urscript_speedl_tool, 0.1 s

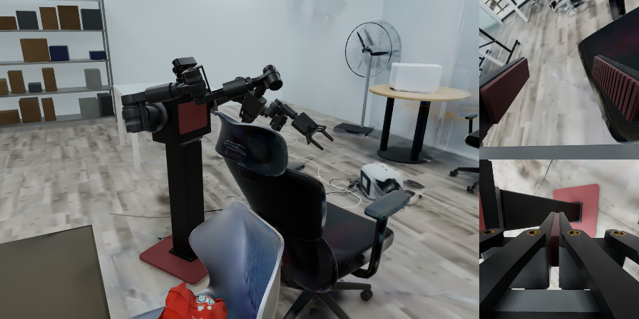R 9 470 1752, -34 82 45, 69 54 -47, 0. L 464 580 1826, 67 52 -53, -74 50 -45, 70. Camera 1393, 0 34 94, 100 0 0

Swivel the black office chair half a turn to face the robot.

speedl(in_tool([0.000, 0.000, 0.000, 0.00, 0.00, 0.00]), a=5) # right
rq_move(255) # right
speedl(in_tool([0.163, -0.414, -0.010, 0.48, 0.24, -0.26]), a=5) # left
rq_move(46) # left
